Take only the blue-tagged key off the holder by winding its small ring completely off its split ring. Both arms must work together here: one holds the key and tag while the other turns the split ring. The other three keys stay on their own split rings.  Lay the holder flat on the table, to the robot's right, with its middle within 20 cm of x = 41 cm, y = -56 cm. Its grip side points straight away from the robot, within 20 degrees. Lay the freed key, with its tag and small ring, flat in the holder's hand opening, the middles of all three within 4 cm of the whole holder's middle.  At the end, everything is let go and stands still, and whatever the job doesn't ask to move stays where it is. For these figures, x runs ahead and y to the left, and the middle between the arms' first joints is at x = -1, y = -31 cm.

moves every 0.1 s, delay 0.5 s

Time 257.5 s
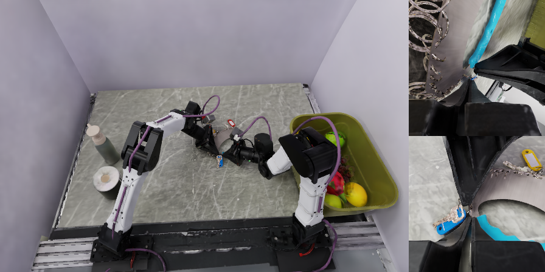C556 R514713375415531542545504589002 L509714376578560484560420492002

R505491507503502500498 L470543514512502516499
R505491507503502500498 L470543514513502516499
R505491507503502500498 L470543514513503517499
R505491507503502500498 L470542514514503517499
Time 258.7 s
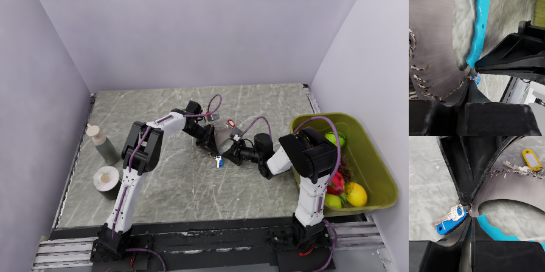C556 R514713375415531542545504589002 L509715376580558483551421466002

R505491507503502500498 L471541515504494519499
R505491507503502500498 L472540515503493519499
R505491507503502500498 L473540516502493519499
R505491507503502500498 L474539517501492518499
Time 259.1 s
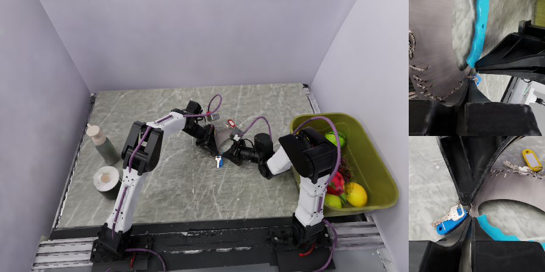C556 R514713375415531542545504589002 L509715376580558483550421466002

R505492507503502500498 L475538518500491518499
R505492507503502500498 L476537518499490517499
R505492507503502500498 L477536519499490517499
R505492507503502500498 L477535520499490516499
R505492507503502500498 L478535520499490516499
R505493507503502500498 L479534521499490515499
R505493507503502500498 L480533522499490514499
R505493507503502500498 L481532522499490513499
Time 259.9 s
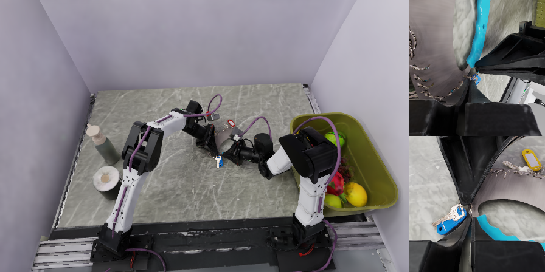C556 R514713375415531542545504589002 L509715376579559483552421468002

R504493507503502500498 L481531523499490513499
R504493507503502500498 L482530523499490512499
R504493507503502500498 L482530523500490512499
R504493506502502500498 L481531523502491512499
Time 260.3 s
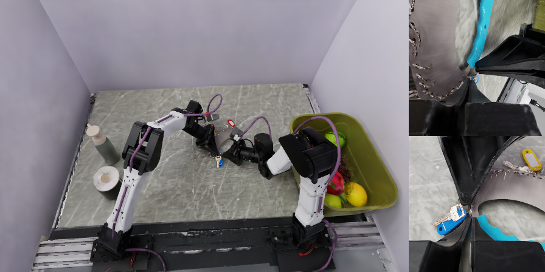C556 R514713375415531542545504589002 L509714376578560482554421472002

R503494506 L481531523503492512499
R503494506 L481531523503492512499
R504494506 L481531523504493511499
R503493506 L481531523504493511499
